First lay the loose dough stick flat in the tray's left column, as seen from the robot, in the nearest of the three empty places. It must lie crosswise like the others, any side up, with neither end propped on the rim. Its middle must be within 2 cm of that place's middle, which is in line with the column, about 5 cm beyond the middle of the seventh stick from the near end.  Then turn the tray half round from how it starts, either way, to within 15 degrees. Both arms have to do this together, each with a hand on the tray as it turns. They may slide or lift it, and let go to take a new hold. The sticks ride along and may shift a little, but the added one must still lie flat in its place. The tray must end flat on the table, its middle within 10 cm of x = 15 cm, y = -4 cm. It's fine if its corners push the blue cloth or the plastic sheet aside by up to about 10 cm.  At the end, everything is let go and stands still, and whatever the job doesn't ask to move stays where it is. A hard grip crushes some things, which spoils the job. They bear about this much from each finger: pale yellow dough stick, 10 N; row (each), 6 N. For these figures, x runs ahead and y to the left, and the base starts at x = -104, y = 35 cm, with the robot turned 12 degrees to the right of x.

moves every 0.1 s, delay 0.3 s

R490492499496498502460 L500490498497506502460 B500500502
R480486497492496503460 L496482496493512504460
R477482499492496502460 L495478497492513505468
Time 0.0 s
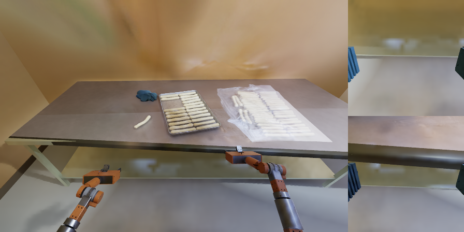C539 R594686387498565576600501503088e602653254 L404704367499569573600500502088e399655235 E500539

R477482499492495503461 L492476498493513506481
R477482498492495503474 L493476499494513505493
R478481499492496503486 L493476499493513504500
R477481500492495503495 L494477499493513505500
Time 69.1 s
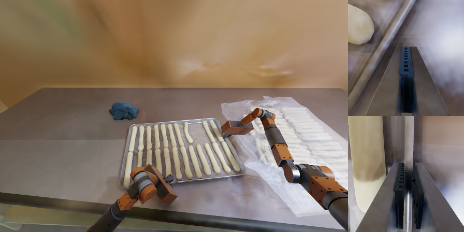C539 R587680413476592531597522510006e605617312 L495680329533591525561500421000e426654262 E500539

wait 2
R501497498 L498500502500499500500
R501495496499501500495 L496500504
R502492493499502500495 L494500506500498500500
R502490491499503500495 L492499508500497500500
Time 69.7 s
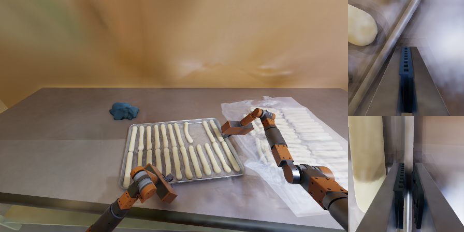C539 R587680413476592531597521510006e605618311 L495680330533591525561500421000e426654262 E500539

R502492494 L494499507
R501493494500502500495 L492499506500498499500
R502494490500503500495 L489499507500497499500
R502495489500504500495 L488500508501496500500
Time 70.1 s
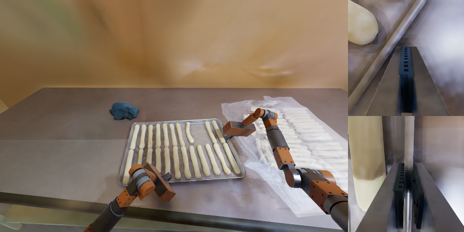C539 R589678409479593529598521505006e606621309 L492680332532591525562499422000e425654263 E500539

R502497488500504499495 L489500507501496500500
R501498487500504499495 L489500508500496500500
R501499487499504500495 L488500509500496500500
R501499487499504500495 L488499509501497500500
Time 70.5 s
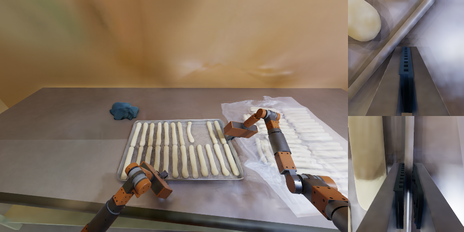C539 R590677404480593530598521498006e606624306 L488680334532591527566499425000e423654263 E500539

R501498489500504500495 L490499508501497500500
R500499489500504500495 L490499508500497499500
R500499488499504500495 L489499509500496499500
R500498487499504500495 L489499510501496500500
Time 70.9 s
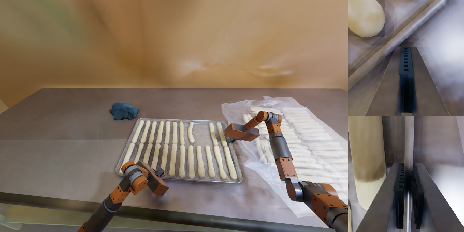C539 R590676399483594530597521490006e607629302 L483681338530591528569500428000e422654263 E500539

R500499487500504500495 L489499510501496500500
R499499491500503500495 L492499508
R499499490500503500495 L492499509500498500500
R498498488500503500495 L490499510500497500500
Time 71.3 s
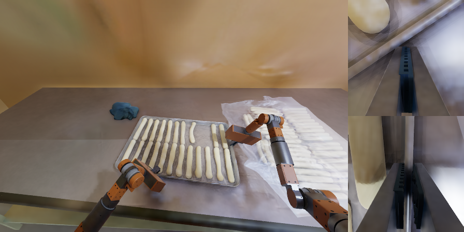C539 R590676393485594530596521482006e606633298 L479681341529591530573499432000e420654264 E500539

R497499488499504500495e493508492 L490499511501496500500
R497499488499504500495e492507492 L490499511501496499500
R497499488500504500495 L490499510500497499500
R497499488500504500495 L490499511501497500500
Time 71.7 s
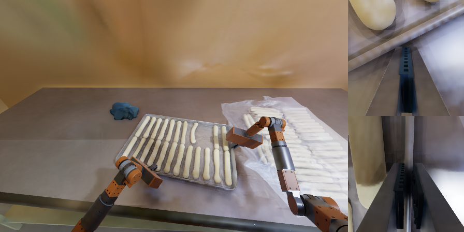C539 R590676388487595530594521475006e606636294 L475681345528591531576499435000e419654265 E500539

R496498488499504500495 L491499512501497500500
R496498488499504500495 L491499511500497500500
R496499488500504500495 L491499511501496500500
R496499490500503500495 L492499510501497500500
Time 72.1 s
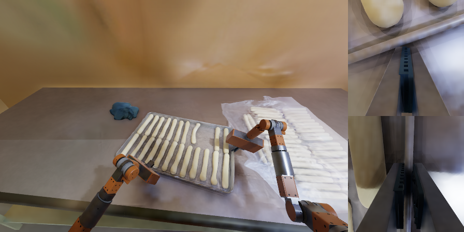C539 R589676382489595529592521467006e604639290 L471681349527590533579499439000e418654266 E500539

R496498490500503500495 L493499510500498500500
R495498489500503500495 L492499512500497500500
R494499489499503500495 L491499512501497500500
R494499489499504500495 L492499512501497499500
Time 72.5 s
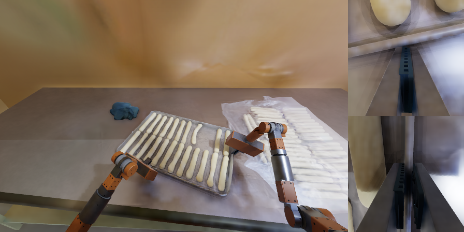C539 R587676377491595529589520460006e602641287 L467681353525590535582499443000e417653268 E500539

R494499488500504501495 L492499512
R496499493 L495499508500498500500
R496499493500502500495 L495499508
R494498490499503500495 L493499511501498500500
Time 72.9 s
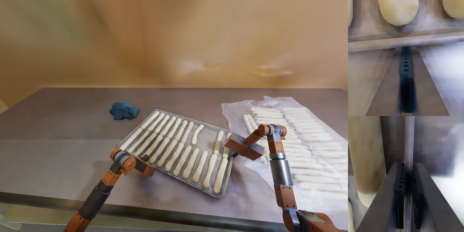C539 R585676372493596528586520453006e600644284 L464681358524590536584499446000e416652270 E500539

R493499489499504500495 L491499512501497500500
R492499489500504500495 L492499512501497500500
R493499491500503501495 L494499510
R493499491500503501495 L494498510500498499500
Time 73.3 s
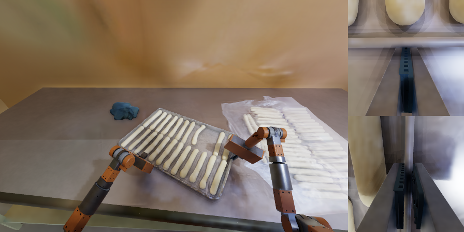C539 R583676368494596527583520448006e598645282 L461681362523590537586500448000e415652272 E500539

R492499490499504500495 L493499512500497499500
R491499489499504500495 L492499513501497500500
R491498489500504501495 L493499513
R491499489500504501495 L493498513501498500500
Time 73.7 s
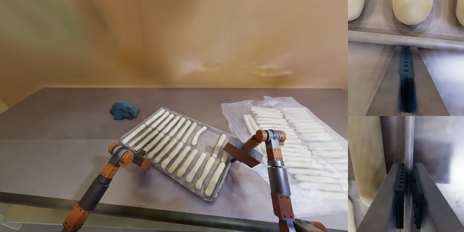C539 R580676364495596527579520442006e595647279 L458682367522590538587499451000e414651275 E500539

R494499494 L496498508
R494499495500502500495 L497499508500498499500
R492499492499504500495 L495499512
R489498490499504501495 L494498513501498500500
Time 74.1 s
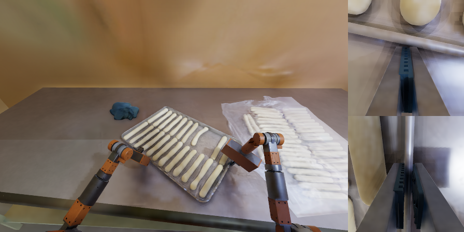C539 R577676359496596526574521436006e591649276 L455682372520590539589500454000e413649277 E500539

R489498490500504501495 L494498513
R491499492500504501495 L495499511500498500500
R491499492499504501495 L495499512
R490499491499504501495 L495499513501498499500e494495509
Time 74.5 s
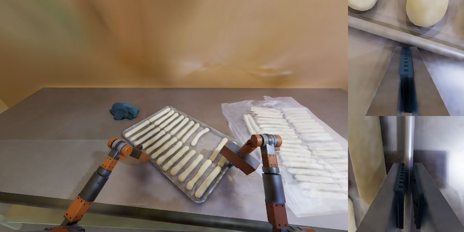C539 R574676356497597525570520431006e588649275 L452682376519590540590500456000e413648280 E500539

R488499492500505501495 L495498513
R488499492500505501495 L494499513501499500500
R489499491500505501495 L494499514501498500500
R492499494500503501495 L497498509
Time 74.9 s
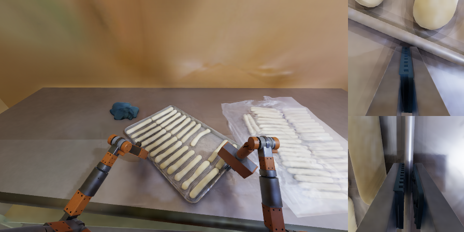C539 R570676352498597525565520426006e584650272 L450682381519589541591500459000e412646283 E500539

R492499495500503501495 L498498509
R490499493500504501495 L497499513
R487499492499505501495 L496499514500498500500
R487498493499505501495 L496499513
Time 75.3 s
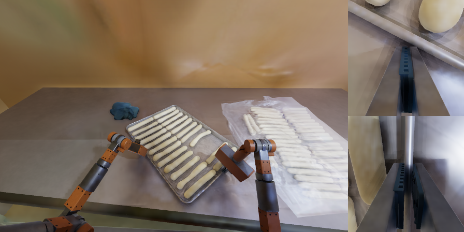C539 R566676349498597524560520422006e580651270 L448682386518589542592500461000e411645286 E500539

R488498493500505501495 L497498513
R488499493500505501495 L497498513501499500500
R487499494500505501495 L498498513
R486499494500505501495 L498499513
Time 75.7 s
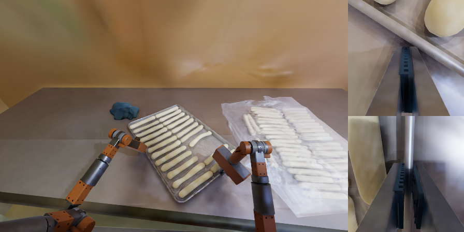C539 R562676346499597523554520418006e576651268 L446682391517589542593500462000e411642290 E500539

R487499493499505502495 L497499514501499499500
R487498494499505502495 L498498514
R490498496500504501495 L498499510
R489499496500504501495 L498498511
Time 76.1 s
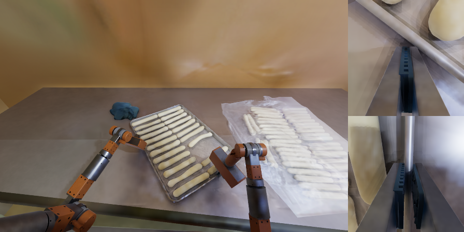C539 R557676343500597523548520415006e571651266 L445682397516589543593500464000e411640294 E500539

R487499495500505501495 L499498513500499500500
R486499495500506501495 L499498513
R486499495500505502495 L499499513
R486498495500505502495 L499499514
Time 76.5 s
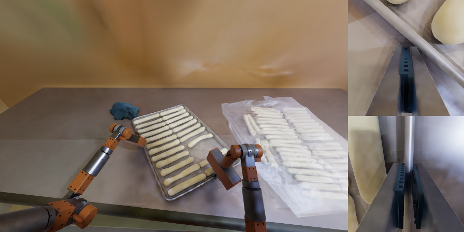C539 R552676341500598522543520412006e567651264 L444682402516589543593500464000e411637297 E500539

R492499497500504501495 L500498508
R491499498500504501495 L500498508501499500500
R487500497500505501495 L500499512
R485501496500506502495 L500498514
